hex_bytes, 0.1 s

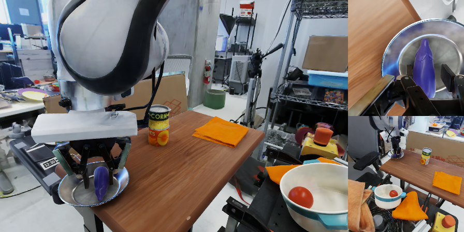R -144 281 327, 0 100 0, -96 0 -27, 44. Camera 303, 2 36 93, 100 -5 0

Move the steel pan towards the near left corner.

8008008008008008007F6
